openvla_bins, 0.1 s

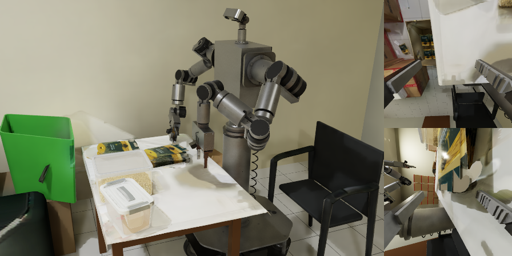R -93 70 2271, 15 61 -78, -22 79 57, 78. L 41 134 1546, -2 94 35, -31 -33 89, 78. Camera 908, 0 -94 -34

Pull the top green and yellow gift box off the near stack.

129 128 126 125 127 126 253 128 128 128 128 128 128 254
